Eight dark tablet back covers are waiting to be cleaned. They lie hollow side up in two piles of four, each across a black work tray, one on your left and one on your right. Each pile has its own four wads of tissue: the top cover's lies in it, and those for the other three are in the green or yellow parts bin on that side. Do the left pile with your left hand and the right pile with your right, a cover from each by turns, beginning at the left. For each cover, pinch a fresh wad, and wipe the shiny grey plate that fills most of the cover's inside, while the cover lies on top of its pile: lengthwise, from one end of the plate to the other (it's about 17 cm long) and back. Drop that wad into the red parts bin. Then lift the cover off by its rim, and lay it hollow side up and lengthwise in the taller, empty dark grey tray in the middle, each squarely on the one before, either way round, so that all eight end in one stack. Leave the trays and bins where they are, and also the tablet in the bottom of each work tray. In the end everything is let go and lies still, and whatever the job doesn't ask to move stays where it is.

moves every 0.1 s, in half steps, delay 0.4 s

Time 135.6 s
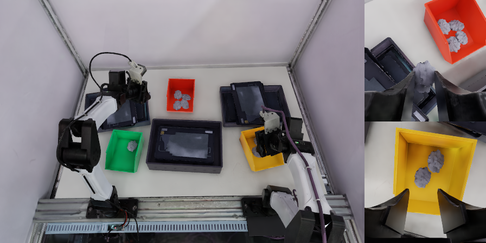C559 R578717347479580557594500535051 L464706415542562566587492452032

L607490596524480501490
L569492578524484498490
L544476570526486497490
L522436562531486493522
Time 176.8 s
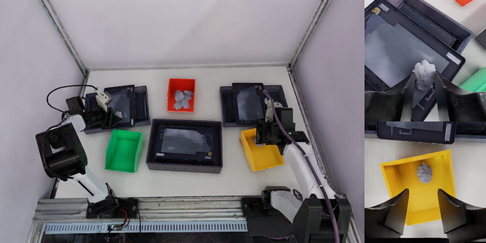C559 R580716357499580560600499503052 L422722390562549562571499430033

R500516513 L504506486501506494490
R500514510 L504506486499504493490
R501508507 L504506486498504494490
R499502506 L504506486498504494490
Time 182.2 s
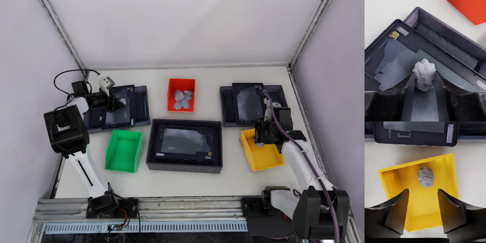C559 R580718359499580560600500501052 L423723410569545556567490426032

L489468462516498510490
L488470473516498510490
L489468480517498512490
L490468485517498512490
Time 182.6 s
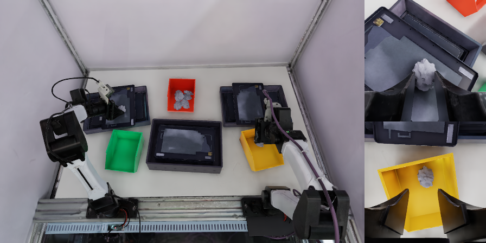C559 R580718359499580560600500501052 L424723398568546557568490427032

L490468490518498509490
L488468495518498509490
L487468497518500509490
L487468503519500510490
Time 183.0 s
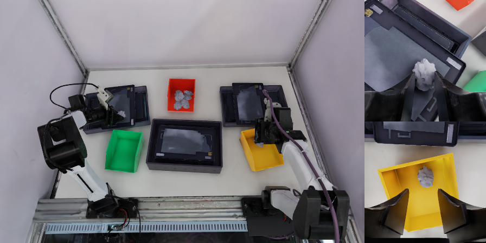C559 R580718359499580560600500501052 L424723393568547557568490427032

L488468502519500510490
L489468499518498509490
L488468502516498510490
L488468507516498510490
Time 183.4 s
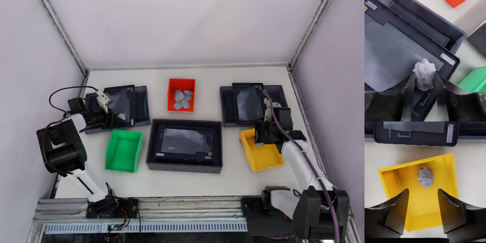C559 R580718359499580560600500501052 L424723390568547557568490427032

L486468514518500509490
L487468516518500509490
L500500500500500500490
hold
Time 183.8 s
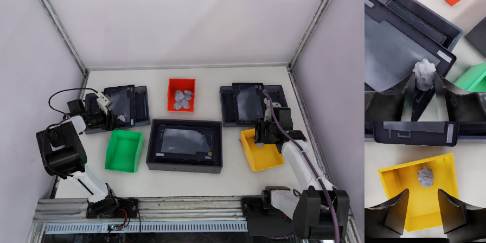C559 R580718359499580560600500501052 L424723388568547557568490427032

hold
hold
hold
hold
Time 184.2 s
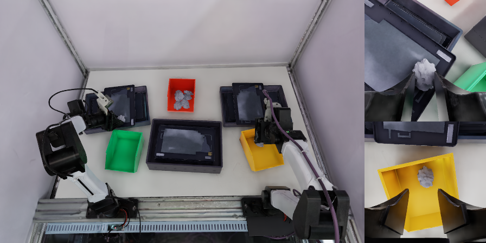C559 R580718359499580560600500501052 L424723388568547557568490427032

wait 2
L499484508503500500490
L500470516506500501490
L498436535510500500490
L498400554516498500490
L498376577521494503490
L501362590528490506490
L512372594525480511490
L515384597518468516490
L529396598514458520490
L540400599511450522490
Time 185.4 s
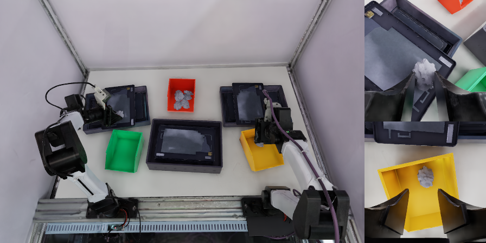C559 R580718359499580560600500501052 L425713394567545559569489429032

L575400597508450522490
L600396596507450521490
L620390595505452519490
L629400591501452517490
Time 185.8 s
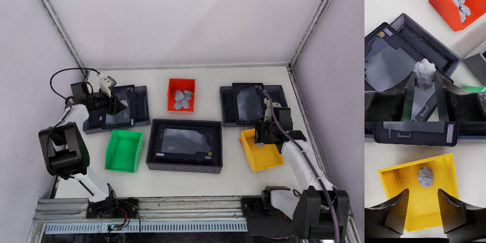C559 R580718359499580560600500501052 L432708401559552562576489437032

L631424589499452514490
L632442585497454513490
L639468587505460506490
L647484594513468503490
